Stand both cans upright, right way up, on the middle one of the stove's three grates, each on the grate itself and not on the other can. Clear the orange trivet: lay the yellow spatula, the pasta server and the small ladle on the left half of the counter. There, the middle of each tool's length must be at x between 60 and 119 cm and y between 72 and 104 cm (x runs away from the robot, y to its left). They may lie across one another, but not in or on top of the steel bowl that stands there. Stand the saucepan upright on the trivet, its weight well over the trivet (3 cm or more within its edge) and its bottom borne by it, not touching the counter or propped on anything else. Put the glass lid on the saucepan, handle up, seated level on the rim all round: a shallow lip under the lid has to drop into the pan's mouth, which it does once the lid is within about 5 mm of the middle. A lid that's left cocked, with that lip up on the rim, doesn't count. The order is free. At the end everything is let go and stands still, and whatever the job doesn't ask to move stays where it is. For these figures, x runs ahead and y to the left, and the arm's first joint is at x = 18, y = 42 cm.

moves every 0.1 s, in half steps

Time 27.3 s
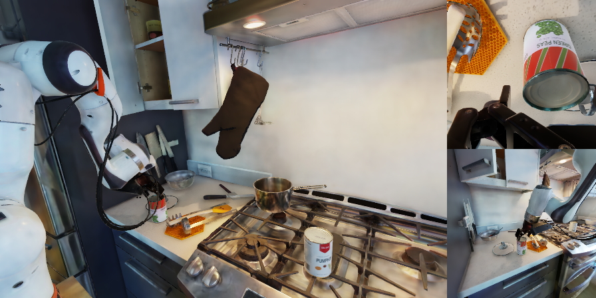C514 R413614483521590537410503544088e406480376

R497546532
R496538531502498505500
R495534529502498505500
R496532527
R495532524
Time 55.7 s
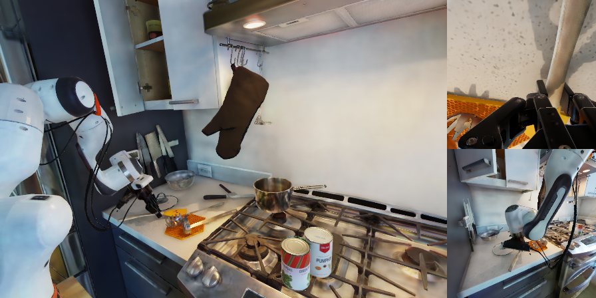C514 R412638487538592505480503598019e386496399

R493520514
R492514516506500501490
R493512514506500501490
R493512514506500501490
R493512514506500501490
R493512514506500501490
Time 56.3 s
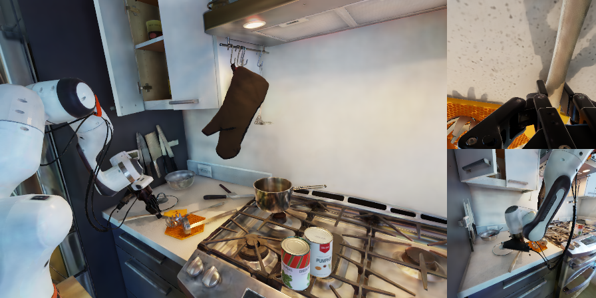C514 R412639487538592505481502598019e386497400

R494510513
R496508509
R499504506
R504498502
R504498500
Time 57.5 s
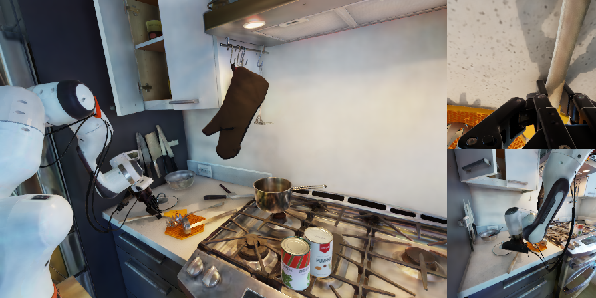C514 R412640489538592508481500598019e385498401

R499498497500500500524
R499498497500500500524
R499498497500500500516
R499498497500500500507
hold
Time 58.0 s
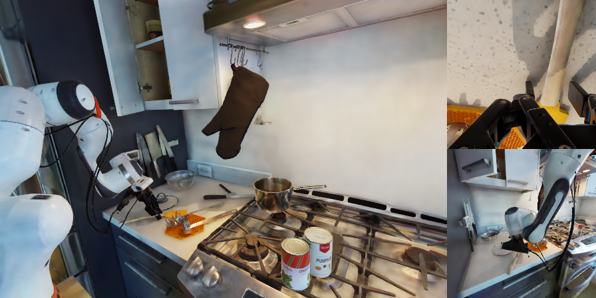C514 R411640489538592508481500598043e385498400

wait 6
R495488497
R491476496
R492436489500496500500
R494400481497490501500
R527402473496482503500
R557420466494476504500
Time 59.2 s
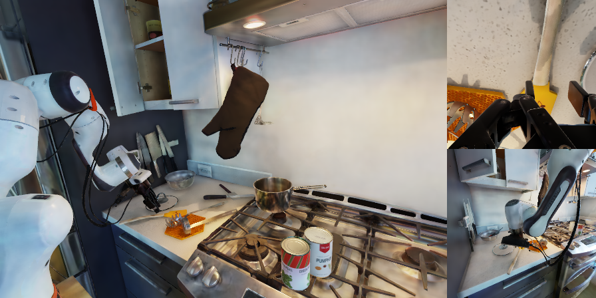C514 R411629490537592511476498597043e386492395

R585446459494472504500
R600466460493470505500
R599476466495468506500
R596478472497466505500
R590478475497466505495
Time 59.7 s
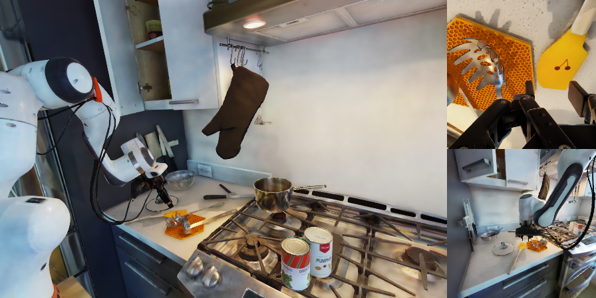C514 R430623484533593514461500592043e395487389

R585478477496466507495
R577478480496468507500
R554482486497476505500
R544482488497478505500
R534486490499480506500
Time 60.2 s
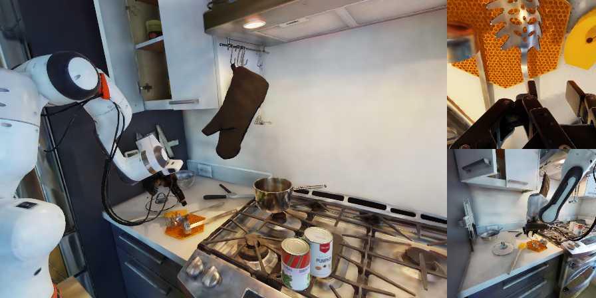C514 R444620481529594517447501585038e402485386

R530486493499480506500
R530488493500484504500
R528488494500486504500
R521490495500488504500
R516490495500488504500
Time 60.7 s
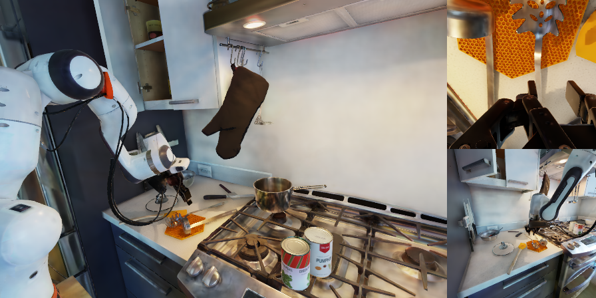C514 R450619480527595518441501581038e405485384

R515490496498490504500
R515490496498490504500
R517490497501490503500
R513492497501492503500
R507494499501494503500
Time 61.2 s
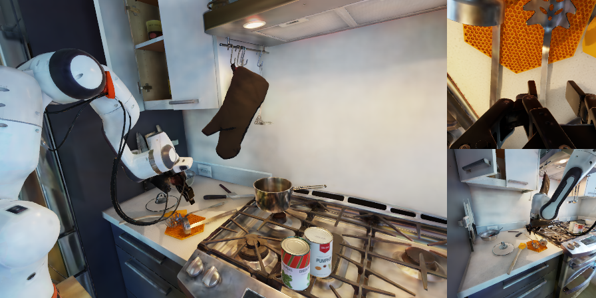C514 R453619479525595519439501579038e407484383

R503494499
R499494502
R499494502
R500494500
R503494499
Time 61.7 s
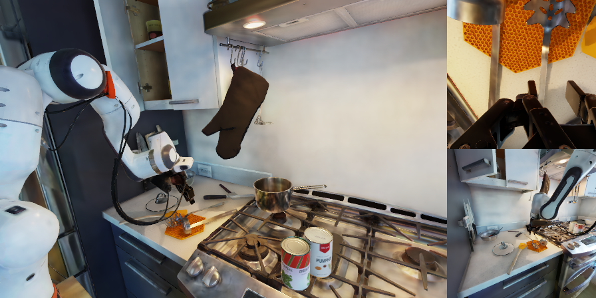C514 R453618479524595519438500578038e407484383

R501496498
hold
hold
hold
hold
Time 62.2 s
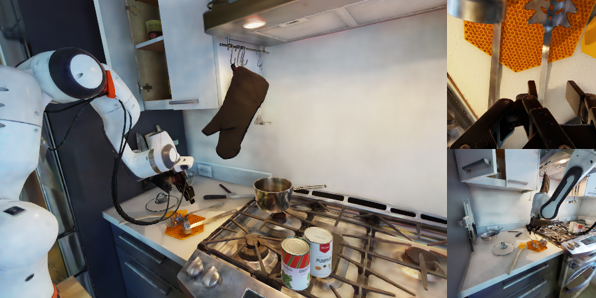C514 R453618479524595519437500578038e408484383

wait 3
R507530508500498500500
R513554513
R516566517
R520574519498496499500
R523572525
R526562528
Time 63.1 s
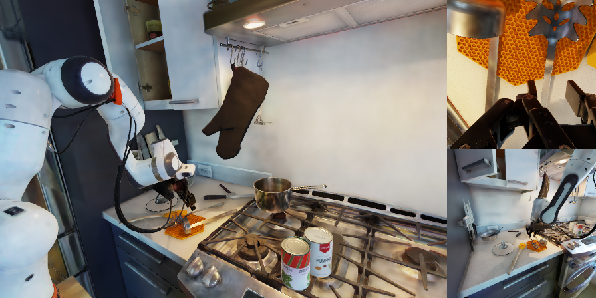C514 R453627479522596519436499577038e410488387

R528554529
R526546528500496496500
R525540526500496496500
R522536524500496496500
R522534522500496496500
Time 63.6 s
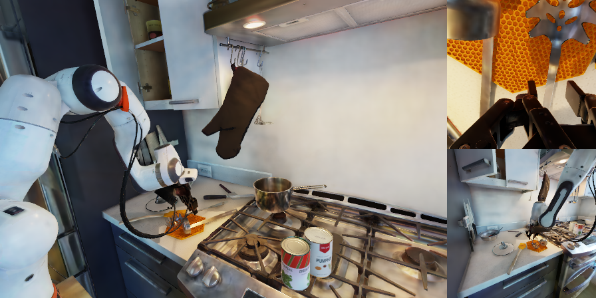C514 R454632481522596520436499576038e412492391

R521532521500496496500
R521532521500496496500
R520528519498496495500
R520522519498496495500
R519518516
